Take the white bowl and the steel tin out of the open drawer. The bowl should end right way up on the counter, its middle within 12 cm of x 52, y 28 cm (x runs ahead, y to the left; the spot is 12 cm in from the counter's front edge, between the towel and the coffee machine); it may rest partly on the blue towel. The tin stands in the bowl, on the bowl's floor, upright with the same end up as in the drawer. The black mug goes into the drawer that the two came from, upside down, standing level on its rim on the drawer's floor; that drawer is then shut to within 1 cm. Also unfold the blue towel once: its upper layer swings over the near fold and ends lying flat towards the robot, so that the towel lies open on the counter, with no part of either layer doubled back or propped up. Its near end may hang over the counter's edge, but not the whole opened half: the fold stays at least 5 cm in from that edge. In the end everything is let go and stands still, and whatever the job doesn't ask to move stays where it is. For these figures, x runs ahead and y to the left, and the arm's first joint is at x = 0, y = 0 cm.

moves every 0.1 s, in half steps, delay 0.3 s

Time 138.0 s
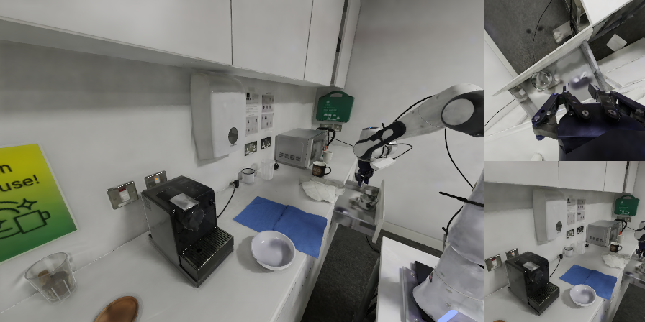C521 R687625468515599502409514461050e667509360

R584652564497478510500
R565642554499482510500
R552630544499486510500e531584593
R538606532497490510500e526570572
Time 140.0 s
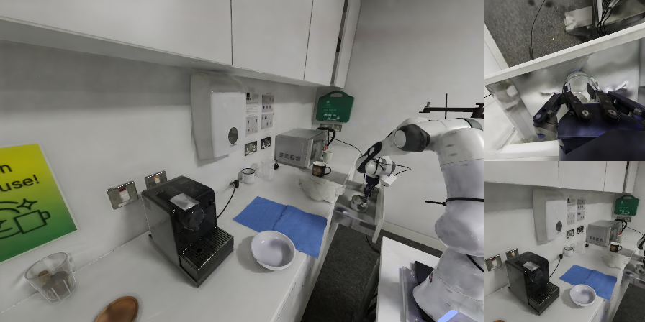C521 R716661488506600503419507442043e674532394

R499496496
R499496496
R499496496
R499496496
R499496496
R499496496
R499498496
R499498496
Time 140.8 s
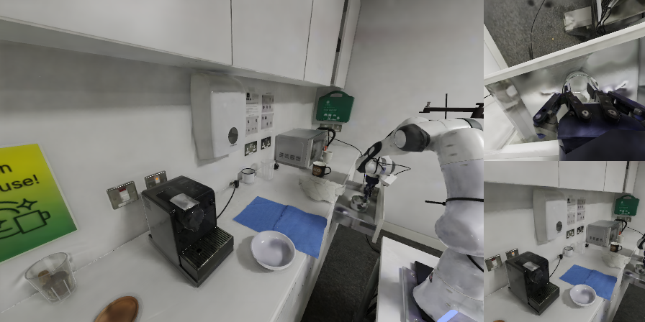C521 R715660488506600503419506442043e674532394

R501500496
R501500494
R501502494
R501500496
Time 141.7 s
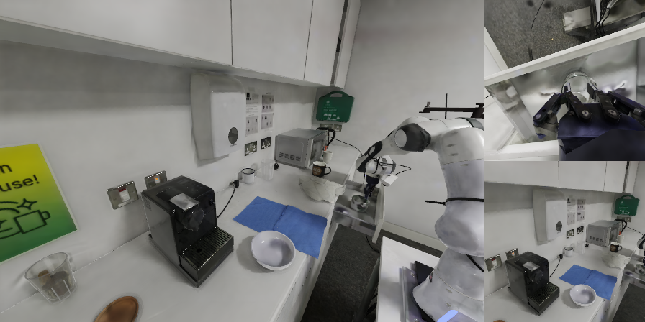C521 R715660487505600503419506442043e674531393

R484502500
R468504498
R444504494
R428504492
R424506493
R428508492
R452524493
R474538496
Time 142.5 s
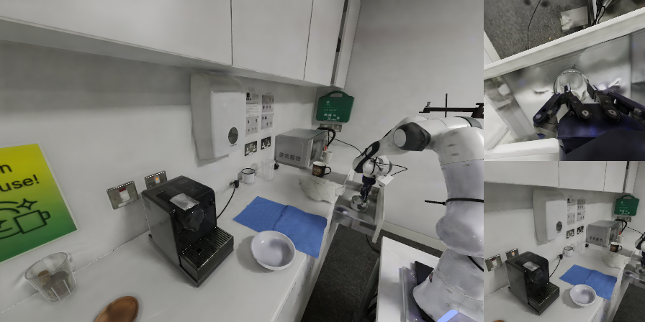C521 R707661486505600502419505442043e671530393

R494552499
R503560505
R505562511
R504558515
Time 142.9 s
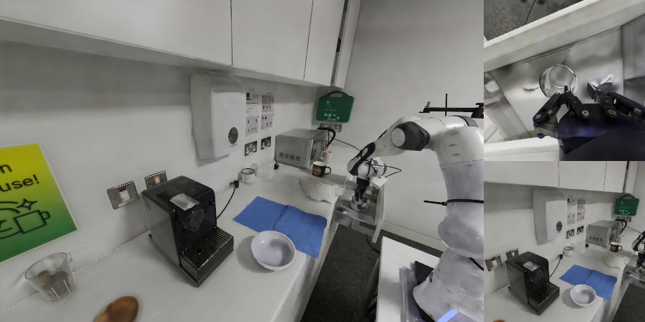C521 R699663484505600502419505442043e667530392

R502544516
R503530519
R503520521504502503460
R503514523506502503460
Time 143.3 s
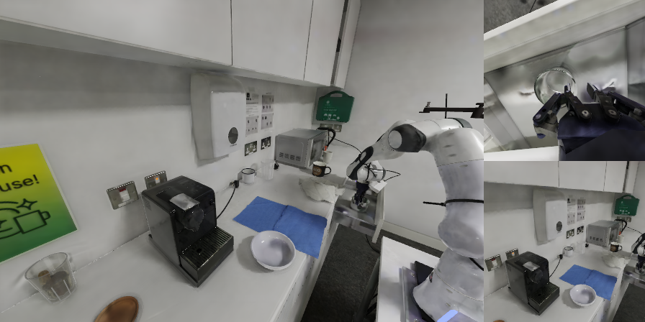C521 R699670483506600501419506441043e667532394

R501514522506502503461
R501514522504500503471
R501514518504500503481
R502512514502500502492
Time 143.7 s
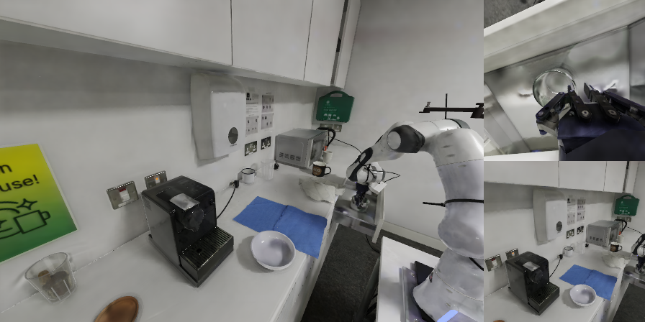C521 R699671483506600502419506441024e667533395

R503514508500500502495
R502514502
R502514498
R501514496
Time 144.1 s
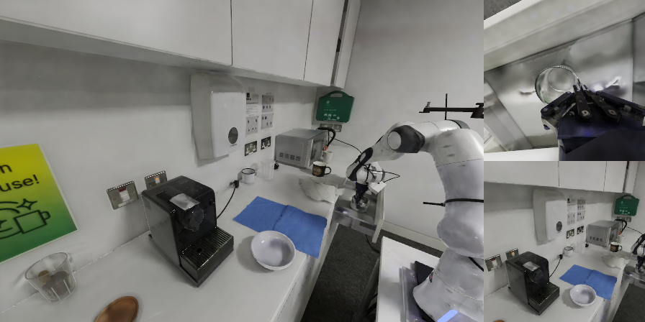C521 R699671485505600504419506442005e668533395

R501512496
R501512496
R501512496
R499494494
R499476494
R499444492
R500414488
R499366478
R500326468
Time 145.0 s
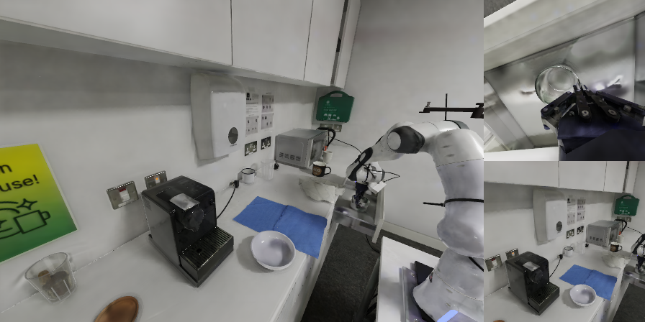C521 R699671486505600504418507443005e668533395

R495296451
R485284435
R458294407
R435310386496504497496
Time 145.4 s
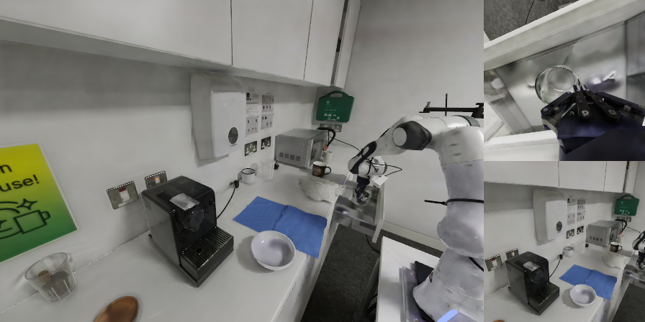C521 R700657488504600505419506442005e669527390

R403344359496506497496
R379372342496508499496
R363398327496508499496
R355414322496508499496
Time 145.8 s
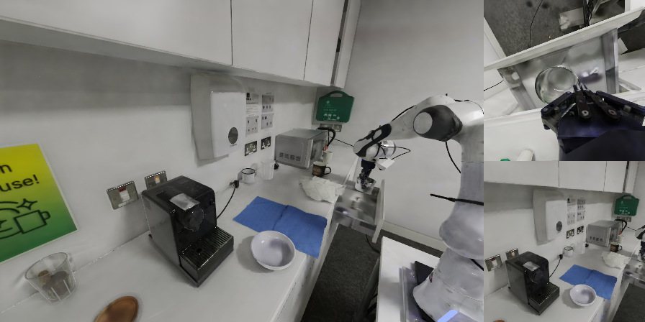C521 R695628482505600505419507442005e668515373

R353426322498510500496
R355430324498510498496
R358438329500510498496
R360444333501512496496
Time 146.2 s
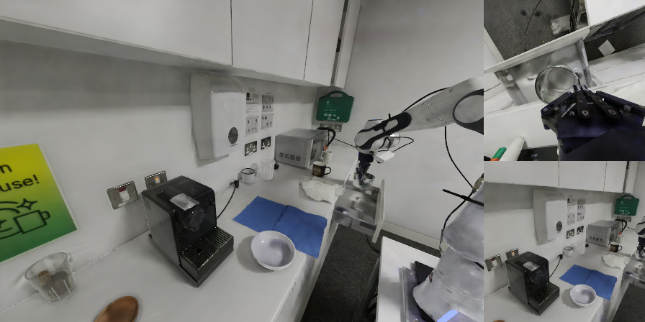C521 R674613465505600503416506445005e669506351

R361454339501512496496
R360460345501514496496
R357470353501514496496
R352478356500516498496
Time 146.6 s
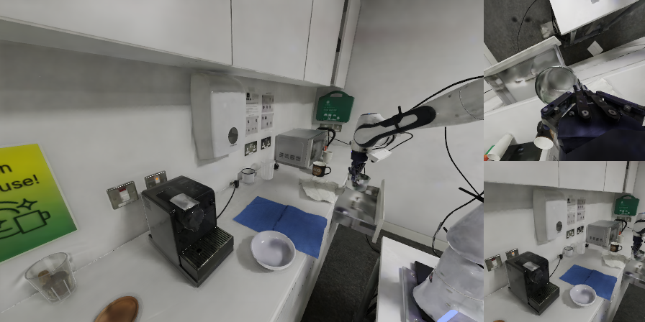C521 R649605445504600502414505449005e671504332

R352486362500518498496e525510449
R351492368500518498496e517506468
R352496374498520498496
R351498378498520498496
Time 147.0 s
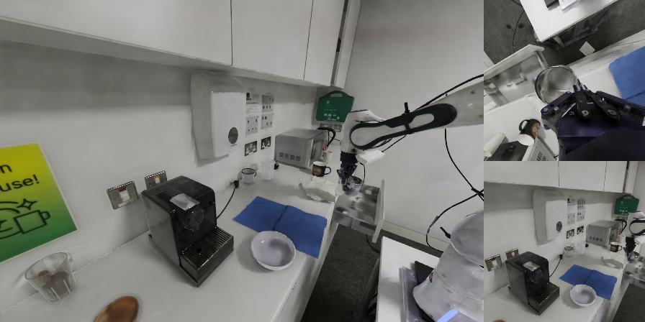C521 R624600426505600503411506454005e672504321

R351496384498520498496
R346494392496520497496
R341496395496520497496
R338496399495520495496
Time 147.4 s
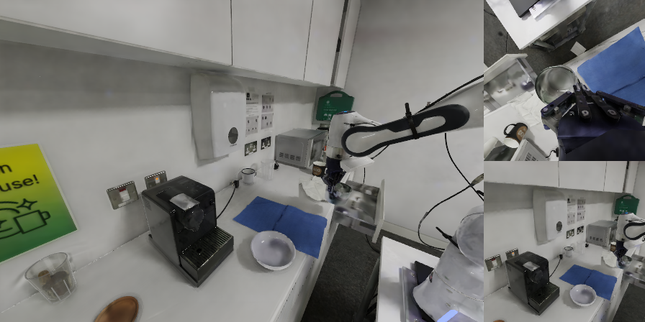C521 R601601411505600503408506461005e672505318

R336498400495520495496
R334498402495520495496
R334500402495520493496
R336500404495518493496
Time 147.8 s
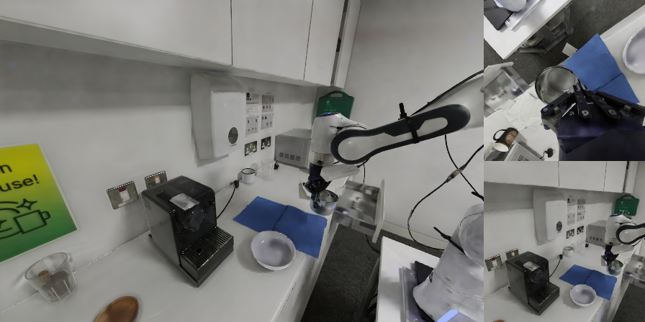C521 R573600392504600504405505469005e665504323

R343502411497516492496
R350506416499514490496
R363512422499512490496
R375516426501510490496
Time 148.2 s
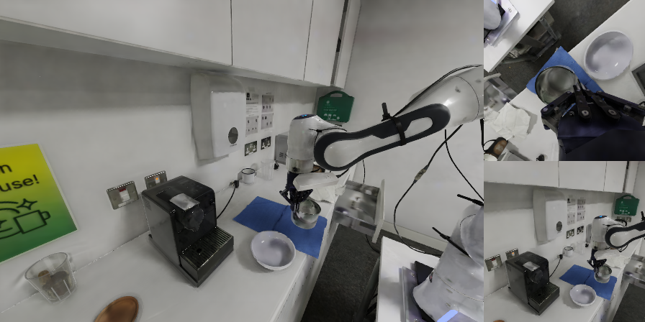C521 R546601376502600501403503477005e653505333

R396516437501508490496
R413516445503506490496
R437510463503504490496
R455506474505504493496
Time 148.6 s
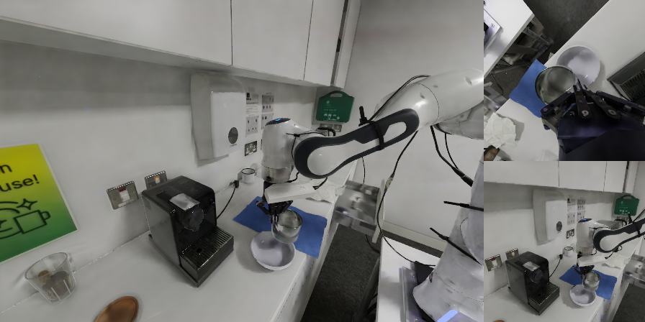C521 R525603362503600499402503481005e639510343

R477500489505502493496
R496496499507502493496
R508492503507502491496
R512492504509502491496
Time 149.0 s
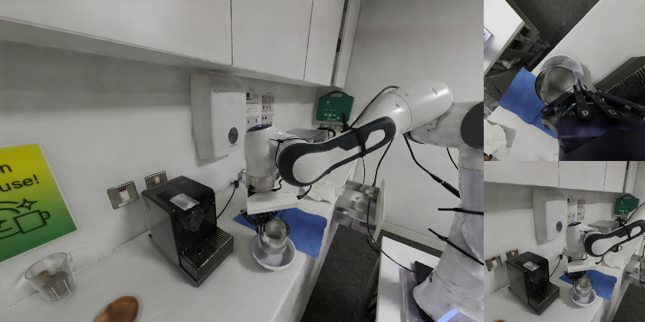C521 R514606355503600497402503482005e629516348

R514492504509502491496
R514494502509502493496
R512494502507500495496
R508496503505500497496
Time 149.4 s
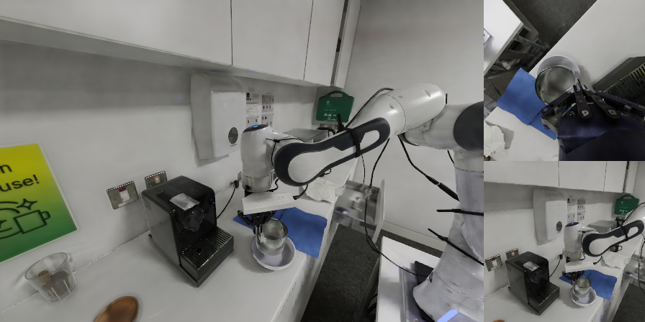C521 R512606355504600497402503483005e627517349

R505498505
R503498506
R503500505
hold
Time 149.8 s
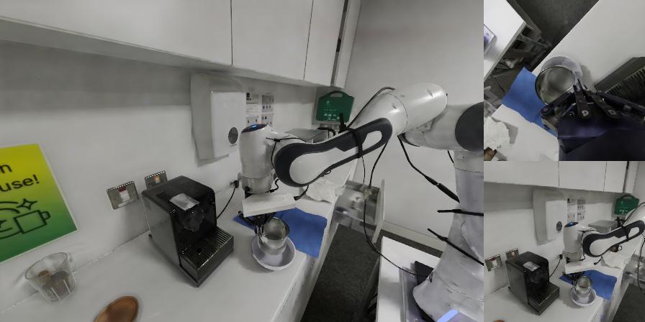C521 R513605354507600500402506483005e627517349

hold
hold
hold
R504516499
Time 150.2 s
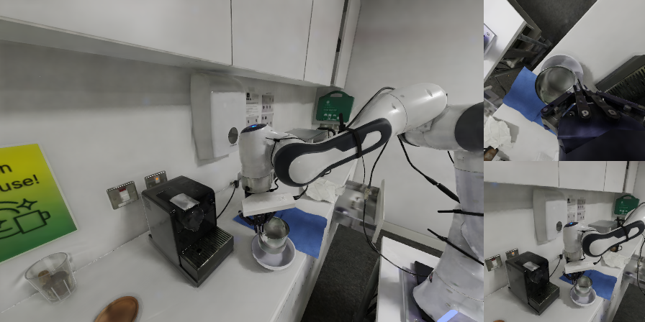C521 R514605355507600500402507483005e627517349

R508534499
R512556502
R512574502
R508572501
R504564501
R500552498
R496542497
